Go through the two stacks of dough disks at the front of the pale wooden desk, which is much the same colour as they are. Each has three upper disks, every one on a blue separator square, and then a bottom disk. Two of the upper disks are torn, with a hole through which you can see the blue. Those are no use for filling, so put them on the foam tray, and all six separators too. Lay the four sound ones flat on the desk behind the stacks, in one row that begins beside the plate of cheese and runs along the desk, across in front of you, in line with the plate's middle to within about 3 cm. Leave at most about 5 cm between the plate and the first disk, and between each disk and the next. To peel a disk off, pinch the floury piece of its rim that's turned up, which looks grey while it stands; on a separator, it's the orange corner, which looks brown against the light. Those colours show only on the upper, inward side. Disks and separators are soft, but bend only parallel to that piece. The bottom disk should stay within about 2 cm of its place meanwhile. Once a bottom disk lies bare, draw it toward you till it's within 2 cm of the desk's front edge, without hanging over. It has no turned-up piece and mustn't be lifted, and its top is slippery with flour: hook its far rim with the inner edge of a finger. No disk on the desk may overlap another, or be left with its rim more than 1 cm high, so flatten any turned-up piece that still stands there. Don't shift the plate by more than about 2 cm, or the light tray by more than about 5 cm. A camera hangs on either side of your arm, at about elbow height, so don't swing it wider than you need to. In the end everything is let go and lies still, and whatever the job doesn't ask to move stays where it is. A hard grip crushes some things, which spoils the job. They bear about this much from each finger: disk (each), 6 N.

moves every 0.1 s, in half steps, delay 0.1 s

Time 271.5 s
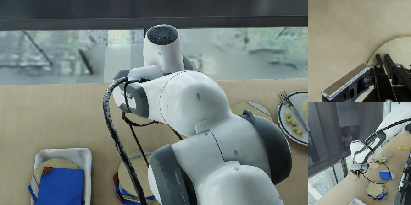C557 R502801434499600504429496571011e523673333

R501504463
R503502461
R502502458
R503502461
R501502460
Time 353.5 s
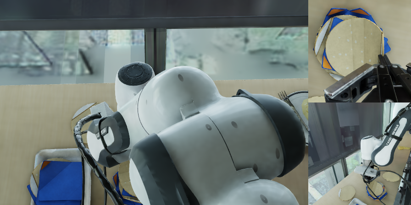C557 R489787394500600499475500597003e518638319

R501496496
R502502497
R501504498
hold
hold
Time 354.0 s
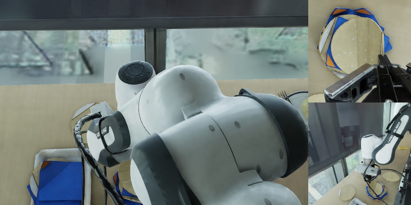C557 R489786393500600499475501597003e518636318

R498502503
R498502503
R498502503
R498502503
R498502503
R499502504
R499502504
R499502504
R499502504
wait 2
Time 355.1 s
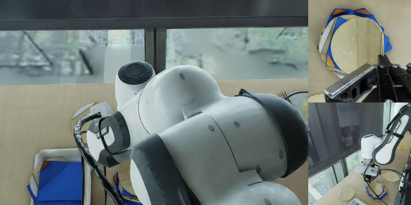C557 R489786393500600499475501597003e518636318

hold
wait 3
R501482496
R502464491
R502464491
R503466490
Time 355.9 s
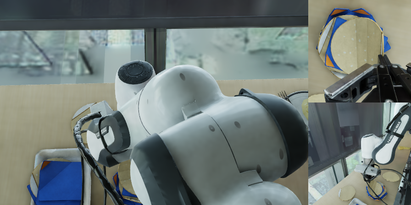C557 R489785393499600500475500597003e518635318

R504474485
R505482484
R505486484
R504490488
R503494492
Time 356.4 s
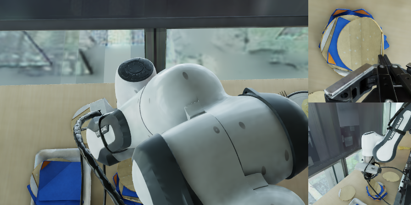C557 R489781393499600500475499597003e519633316

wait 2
R500504503
R500504503
R498504503
R498504503
R498504503
R498504503
R499504504
R499504504
R499504504
R499504504
R499504504
R499504504
R498504503
R498502503
hold
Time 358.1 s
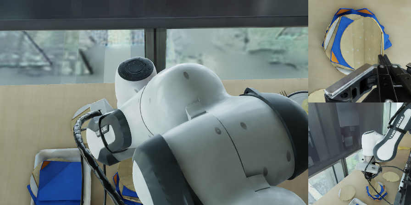C557 R489781392500600499475500597003e519632316

hold
hold
R501480496
R502462491
R503462490
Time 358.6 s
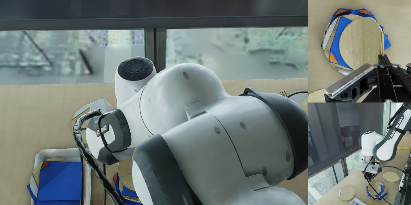C557 R489781392500600500475500597003e519632316

R503464490
R504472488
R504480485
R505484484
R507484485
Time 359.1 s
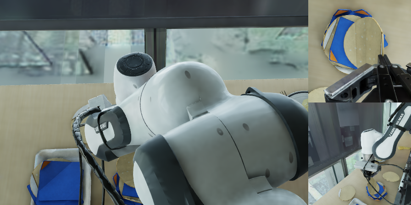C557 R489778393499600500475500597003e520631315

R507484485
R507486488
R505490491
R502496494
hold
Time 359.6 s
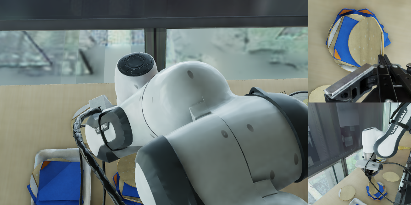C557 R490776391500600500475500597003e520629314

R499504502
R499504504
R498504506
R498504506
R498504506
R498504506
R498504506
R498504506
R498504506
R498504506
R498504506
R498504503
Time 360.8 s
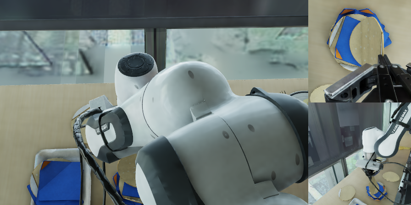C557 R490776390500600499475500597003e520628313

R499506502
R499504502
hold
hold
R501480496
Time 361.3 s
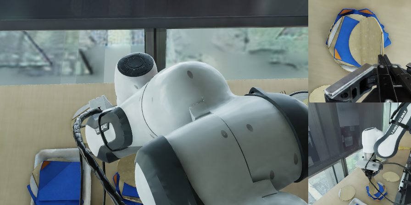C557 R489776391500600499475500597003e520629314

R502460491
R503462490
R504464488
R505472484
R508480481
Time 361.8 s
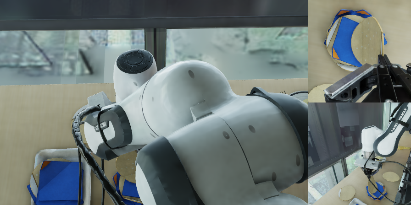C557 R489774392499600501475499597003e520628313

R508484481
R509484479
R507484482
R506486487
R505490491
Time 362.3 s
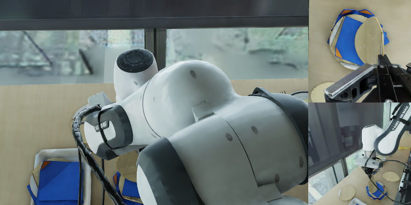C557 R489772391500600500475500597003e521626312

R501496496
hold
R499504502
R499504504
R499504504
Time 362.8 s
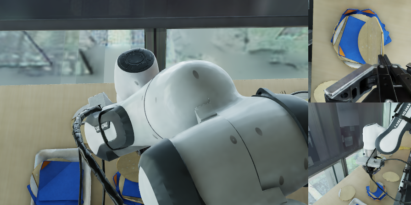C557 R490771389500600499475501597003e521625311

R499504504
R499504504
R499504504
R499504504
R499504504
R499504504
R499504504
R499504504
R498504503
R498504503
R496502505
R498502506
R498482499
R501462493
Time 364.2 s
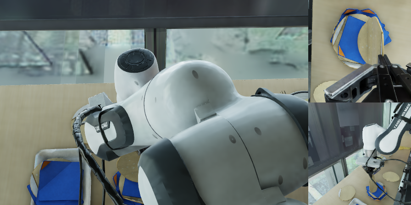C557 R490771390500600499475500597003e521625311

R501464493
R502466488
R504472485
R505480484
R507482482
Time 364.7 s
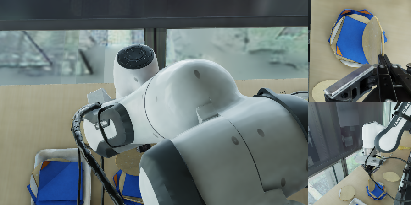C557 R489769391499600501475499597003e522624310

R507484482
R505484484
R504486485
R503492490
R502496494
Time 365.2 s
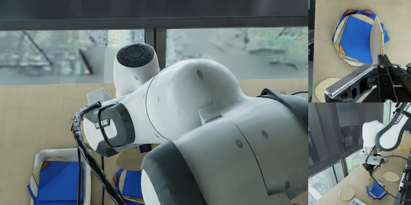C557 R490767389500600500475500597003e522623309

hold
hold
R500504503
R499504504
R498504503
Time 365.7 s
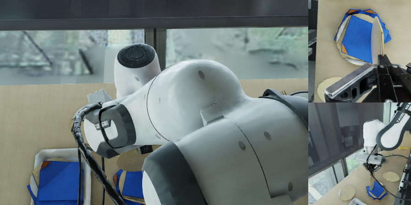C557 R490766388500600499475501597003e522622308

R498504503
R498504503
R499504504
R499504504
R499504504
R499504504
R499504504
R499504504
R499504504
R498502503
R499502504
R498502506
R499482502
R499462494
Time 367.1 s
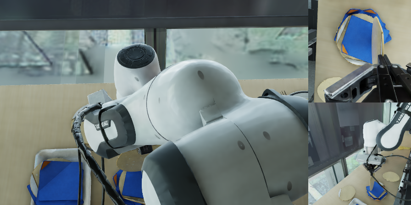C557 R490766388500600499475501597003e522622308

R501464493
R503466490
R504474485
R507480482
R508484481
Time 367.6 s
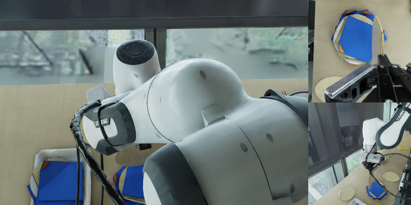C557 R489764390499600501475499597003e523621307

R508484481
R507484482
R504486485
R503492490
R502498494
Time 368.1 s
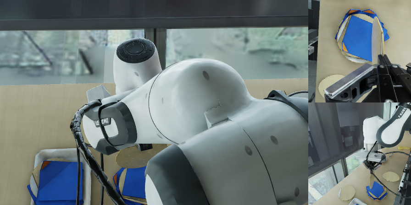C557 R490762388500600500475500597003e523619306

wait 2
R499504504
R496502505
R496502505
R496502505
R498502506
R498502506
R499502504
R499502504
R498502506
R498502506
R499502504
R499504504
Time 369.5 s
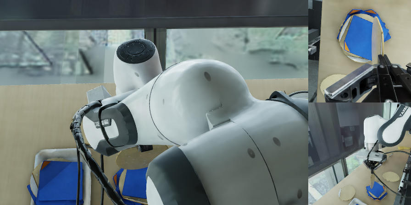C557 R490761387500600500475500597003e524619305

R500504503
R499504502
R499504502
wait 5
R502502507
R506504512
R508506516
